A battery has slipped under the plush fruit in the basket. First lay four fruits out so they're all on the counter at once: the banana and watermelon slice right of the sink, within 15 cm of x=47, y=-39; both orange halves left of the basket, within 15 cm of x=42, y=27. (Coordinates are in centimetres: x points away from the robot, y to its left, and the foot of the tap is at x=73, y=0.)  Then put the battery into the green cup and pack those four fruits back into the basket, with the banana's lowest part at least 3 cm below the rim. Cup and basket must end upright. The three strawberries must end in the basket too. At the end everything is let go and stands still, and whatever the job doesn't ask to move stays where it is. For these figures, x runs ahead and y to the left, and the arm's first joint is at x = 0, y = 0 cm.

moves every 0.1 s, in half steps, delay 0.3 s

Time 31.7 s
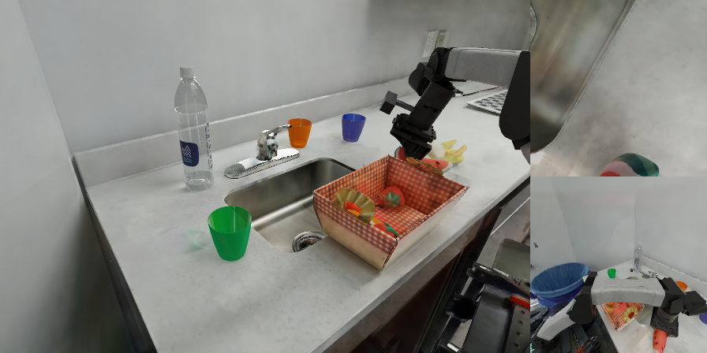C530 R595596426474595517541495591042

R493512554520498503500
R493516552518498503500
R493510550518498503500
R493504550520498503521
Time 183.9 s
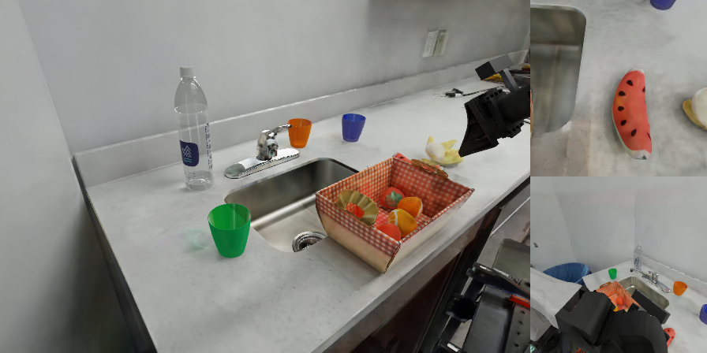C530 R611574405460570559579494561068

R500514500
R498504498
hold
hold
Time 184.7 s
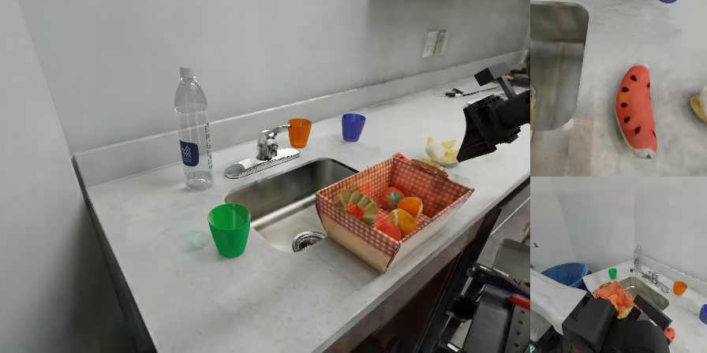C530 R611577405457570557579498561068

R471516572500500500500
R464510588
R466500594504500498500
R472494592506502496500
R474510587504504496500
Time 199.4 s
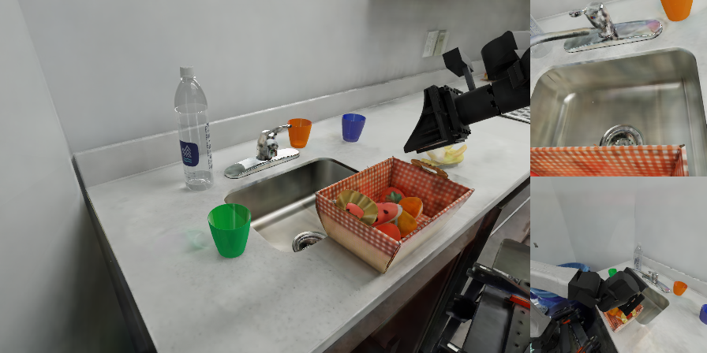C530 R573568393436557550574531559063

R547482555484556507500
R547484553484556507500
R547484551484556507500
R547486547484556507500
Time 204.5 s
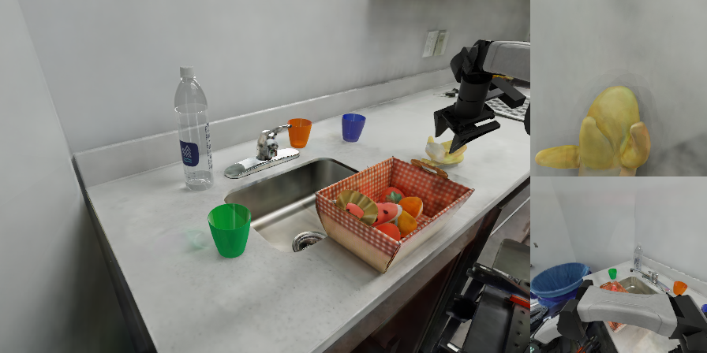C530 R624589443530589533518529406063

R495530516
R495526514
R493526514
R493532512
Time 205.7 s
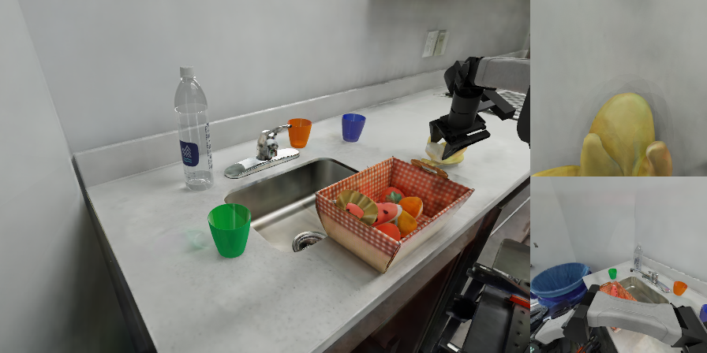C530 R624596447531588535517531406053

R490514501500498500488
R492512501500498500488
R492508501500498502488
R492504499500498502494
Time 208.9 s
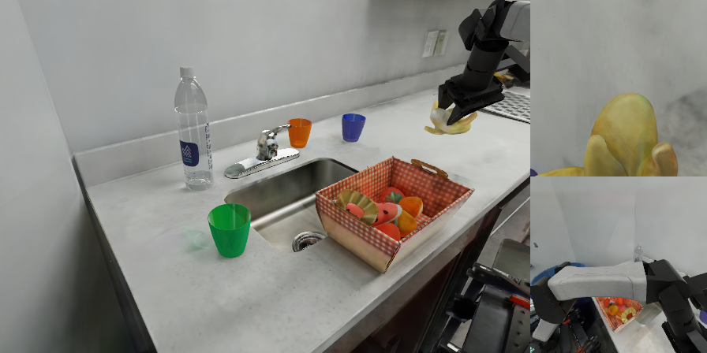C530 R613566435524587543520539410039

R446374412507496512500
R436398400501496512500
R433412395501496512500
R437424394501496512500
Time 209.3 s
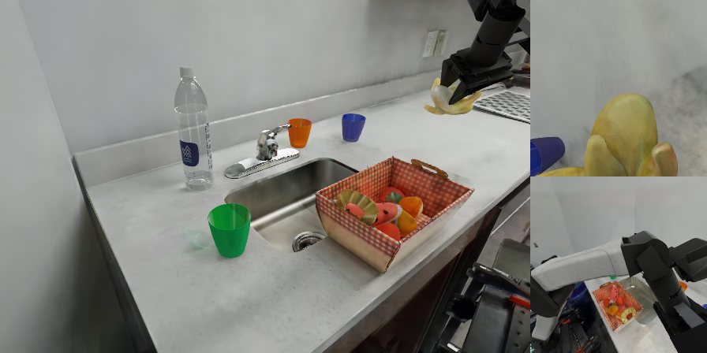C530 R606551429519586548520545413039

R463442419501500510500
R467456428501500508500
R463468427499500508500
R451472417497500510500
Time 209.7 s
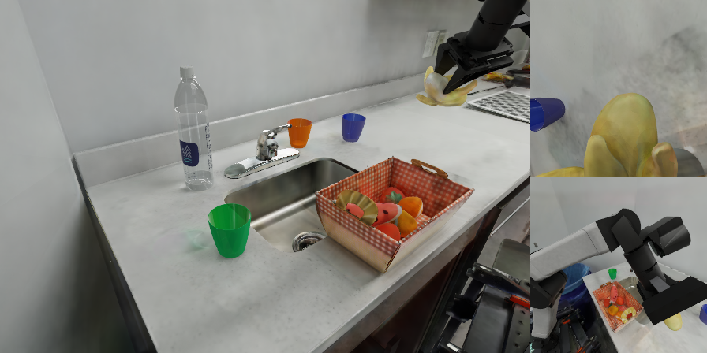C530 R594543418511587548522545413039

R460458435503500508500
R462458433503500508500
R464466430501502508500
R455480419495500508500
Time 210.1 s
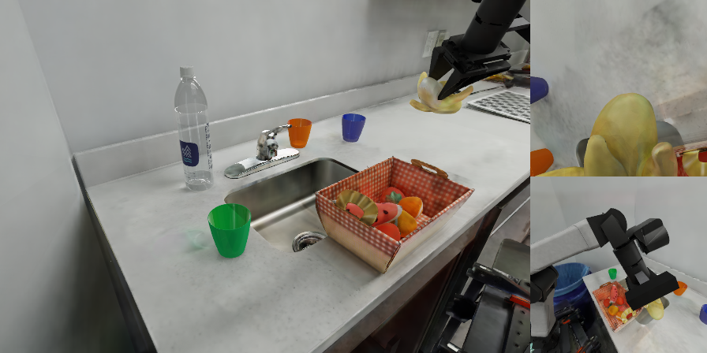C530 R588544410508590544522541411039

R466474436498500506500
R468482438498502506500
R470494436496504506500
R465504426492502507500
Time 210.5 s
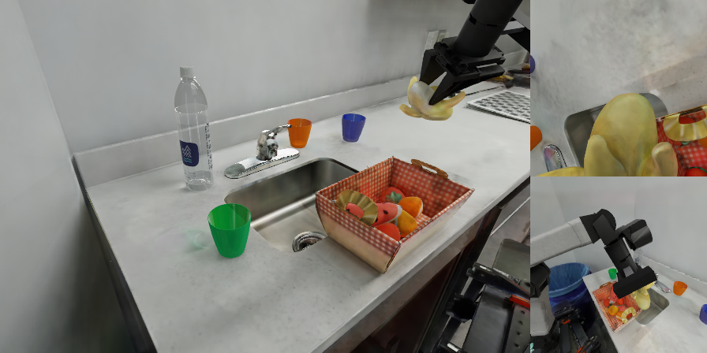C530 R577545400503592540523539411039

R472490444498502506500
R473494452500502506500
R475504454500502506500
R471514448500502506500
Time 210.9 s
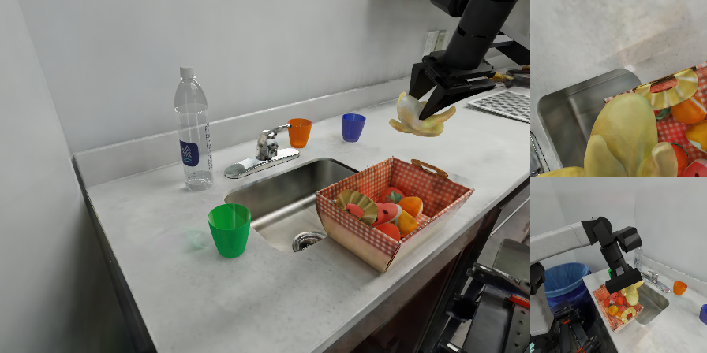C530 R570550391501595533523531408039

R475500460502502506500
R478492475505502508500
R483484483509504509500
R485488481508502507500
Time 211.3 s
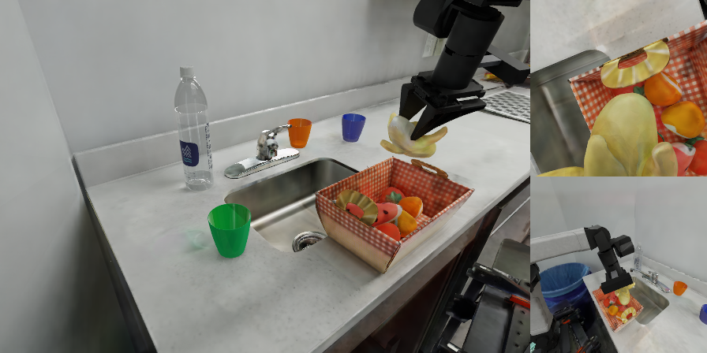C530 R566557384501596526524525406039

R487486481508502505500
R489480487510502507500
R493476490510502507500
R497474490510502507500
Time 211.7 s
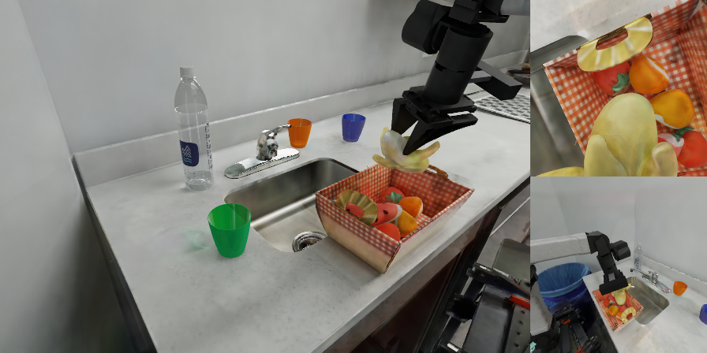C530 R562562380500597522525522406039

R495472492510502505500
R495474490510502505500
R495474490508502505500
R501472492508502505500
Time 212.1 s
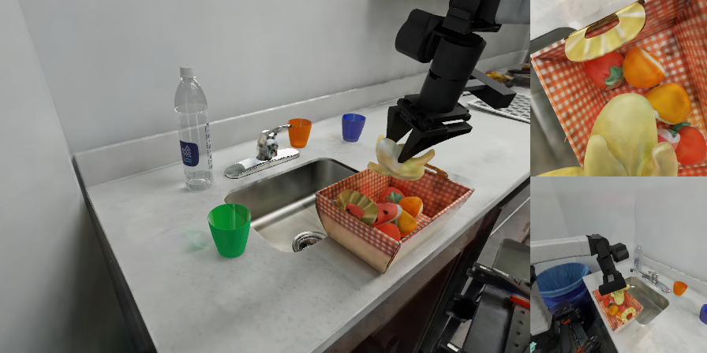C530 R559565378499598521525521405039

R504466496510502505500
R506464498510502505500
R506464498510502505500
R506464498510502505500
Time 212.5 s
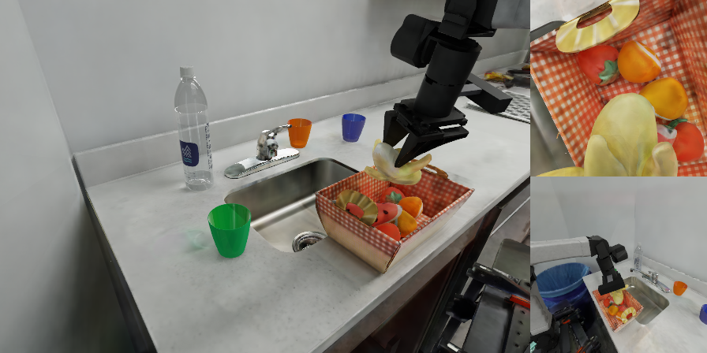C530 R558567376499598520525520405039

R506464498510502505500
R506468498510502505500
R504476500506500502500
R502488502
hold
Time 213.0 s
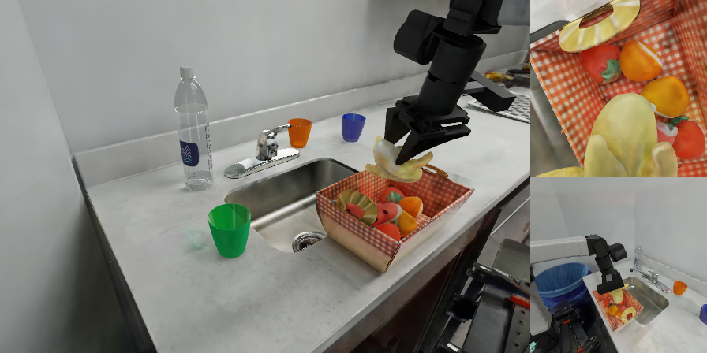C530 R558565376498597523524522406039

hold
hold
R500504498
R500506498
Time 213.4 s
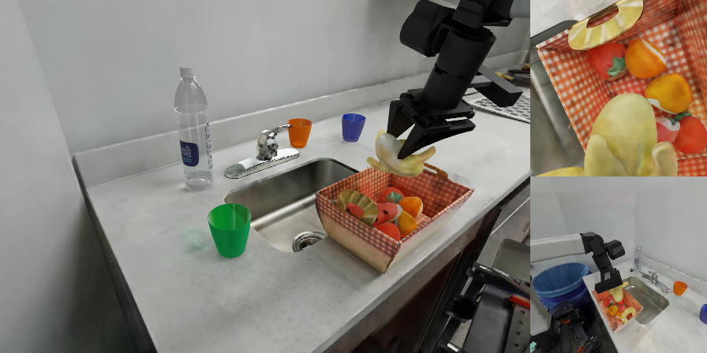C530 R558562376496597525524525406039

R500508498
R500506500
R500506500
hold
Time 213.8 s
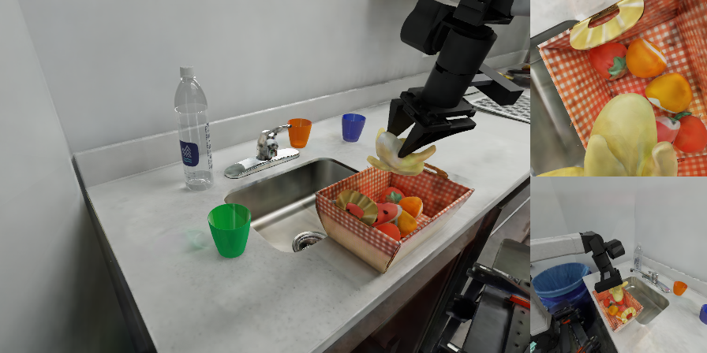C530 R558561376496597525524525406039

hold
hold
R495528490510502499500
R491556481520502497500
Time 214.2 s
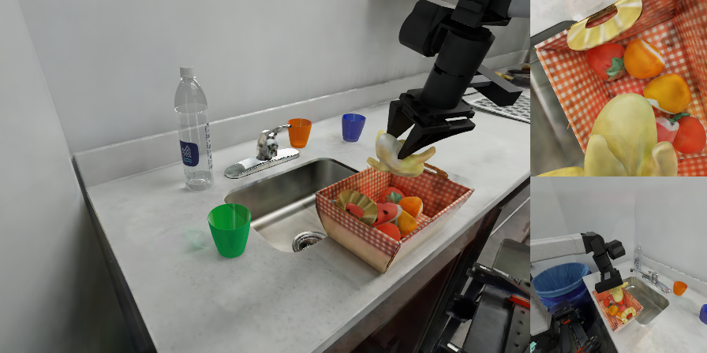C530 R558562376497597524524524406039

R493552482520502497500
R488542499522504501500
R484526527528508506500
R486524529526508506500
R490526525520506503500
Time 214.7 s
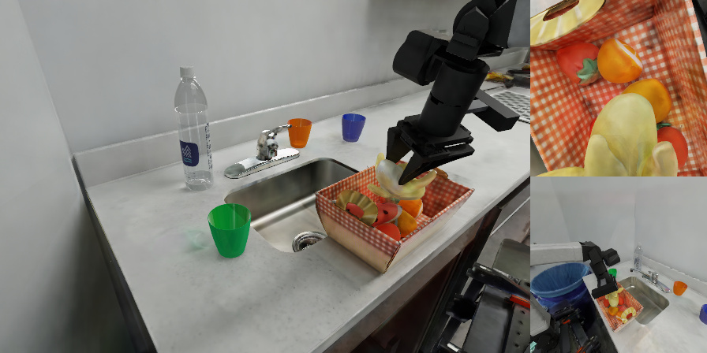C530 R558572370501597524527523407039

R490518527516504505500
R492518526514504505500
R493518522512504505500
R495522518508504503500
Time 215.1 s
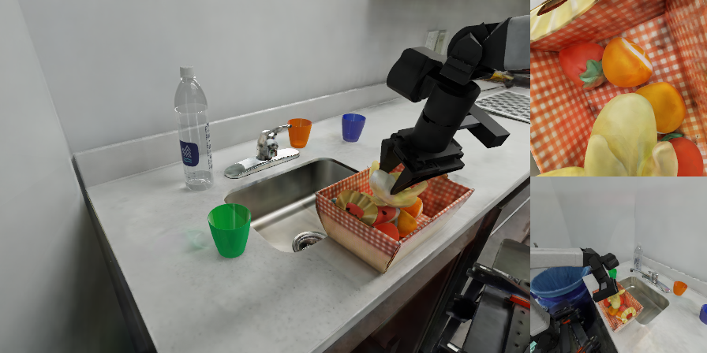C530 R556578372501595531525530408039

R497522518506504502500
R497522516506504502500
R499526514
R499528512
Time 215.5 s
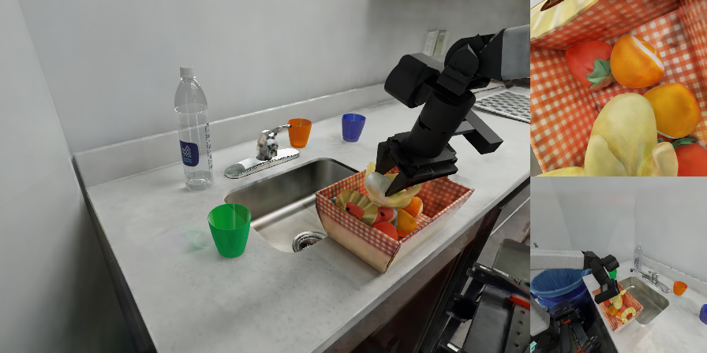C530 R555580374499594534525533409039

R499526510
R501522508502502498520
R504518506500502498520
R504516504500502498513
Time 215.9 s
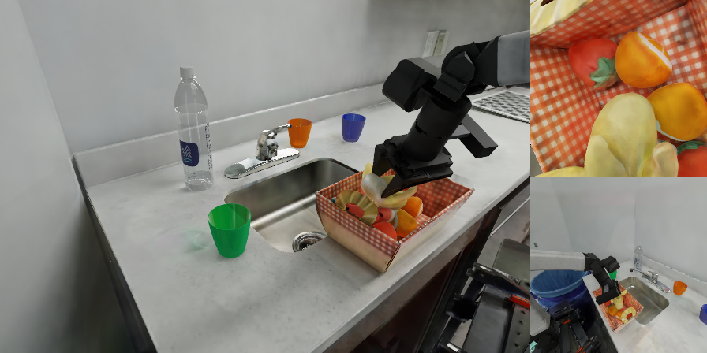C530 R554582376498593535524535409039

R506516502
R506512502
R506512500
R506508500
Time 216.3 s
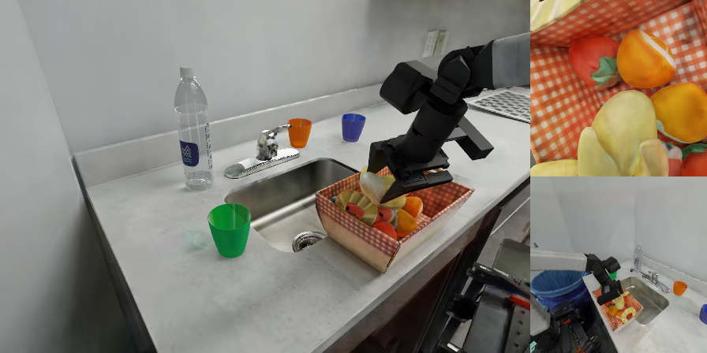C530 R554583376498593536524535410058

R506506498
R504506498
R504504498
hold
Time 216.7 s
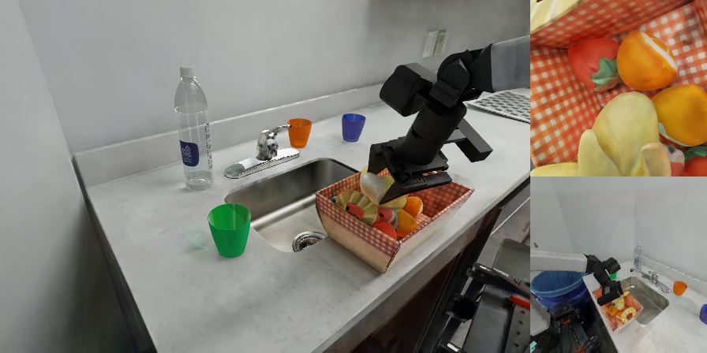C530 R554584377498593536524535410057

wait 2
R503476488
R505452480
R506428470
R506406466
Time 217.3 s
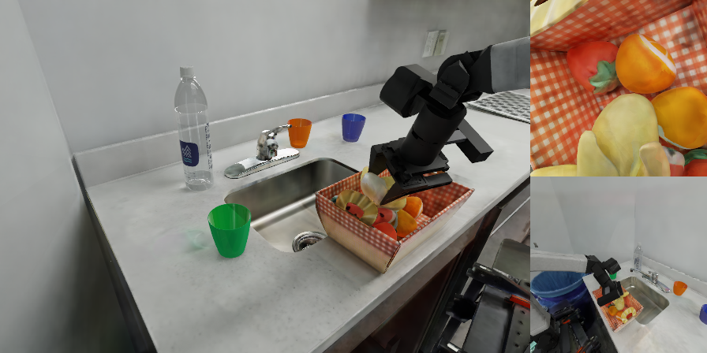C530 R555584377499593536524535410057

R498402466515498513517
R488408465527494524517
R482422465534494530508
R476436470536492532500
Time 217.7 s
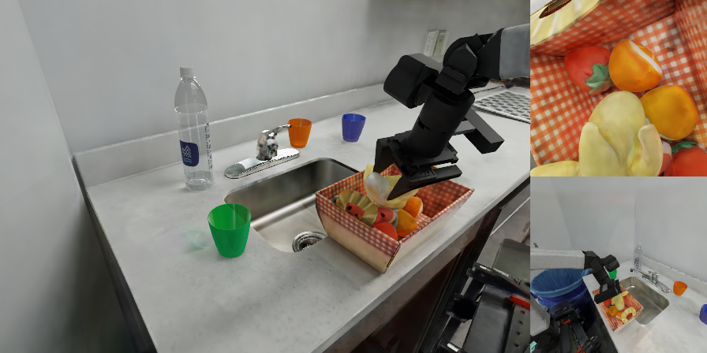C530 R556578374501594534523533409062

R465438480538492537500
R461432487542492539500
R459424489545492541500
R459418489547492543500
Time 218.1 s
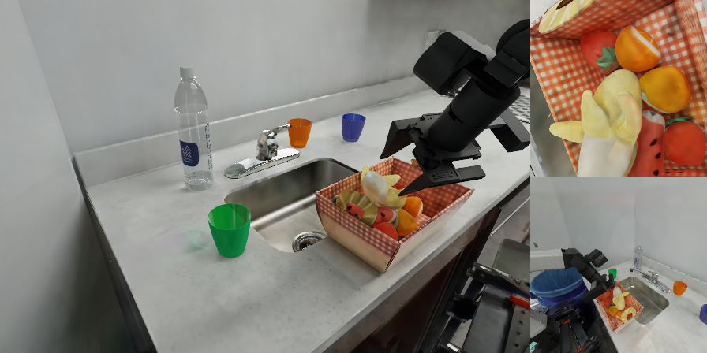C530 R556570367490588546522547414074

R460416491547494543500
R463416490545494543500
R463414490545494543500
R465412486545494545500
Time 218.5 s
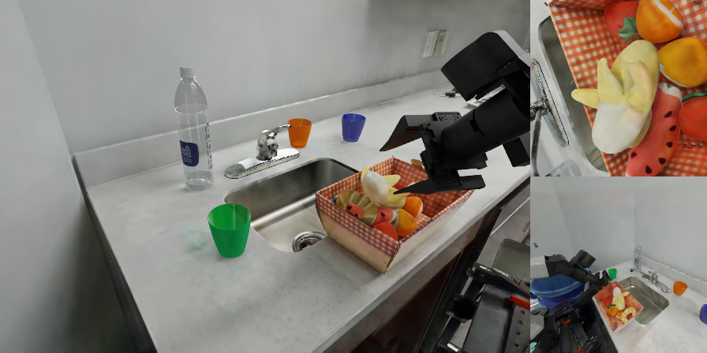C530 R552564364475576560516564425074

R472426494536496534500
R482438501524500526500
R488448507517500517500
R490460503511500513500
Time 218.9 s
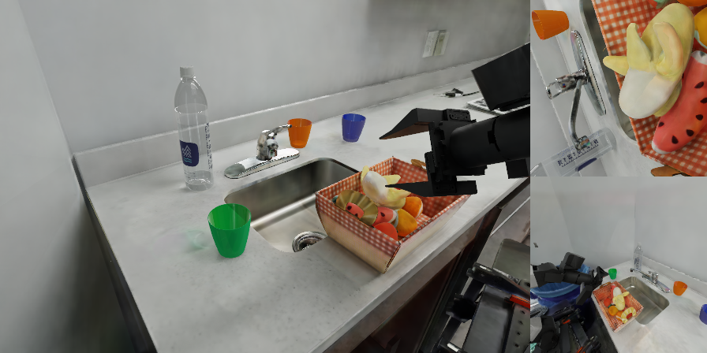C530 R547558361461559571507579439074

R492468499509498511500
R494472498507498508500
R494476496505498508500
R496482496504498506500
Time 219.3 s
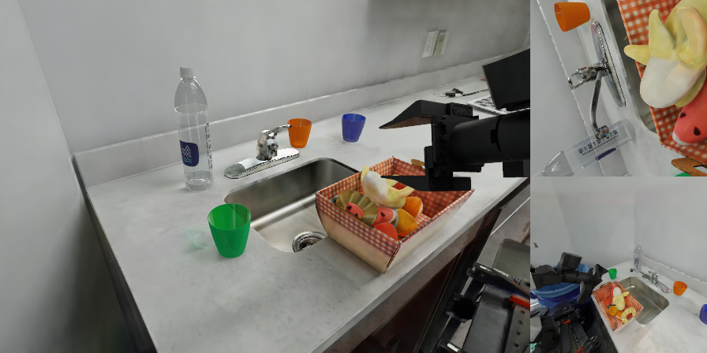C530 R546554362458552574503582443074

R498490498
hold
hold
hold
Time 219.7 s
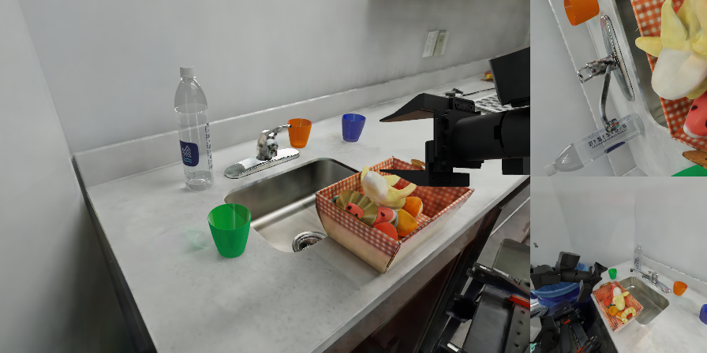C530 R545551361456549576500584446074

hold
hold
hold
hold
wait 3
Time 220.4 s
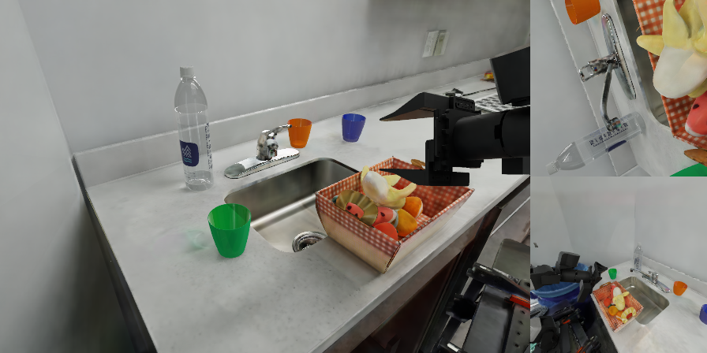C530 R545551361456548575500584446074

hold
hold
hold
hold
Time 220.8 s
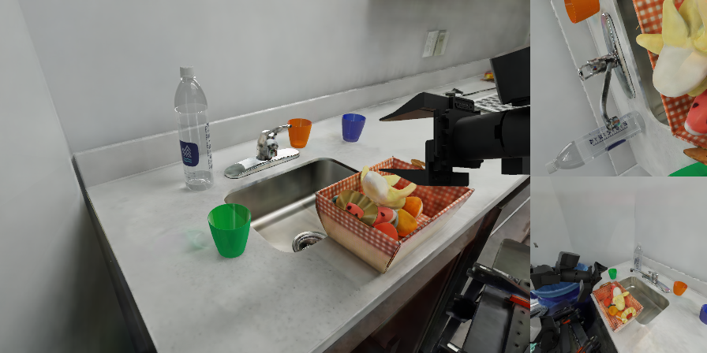C530 R545551361455548575500584446074

done
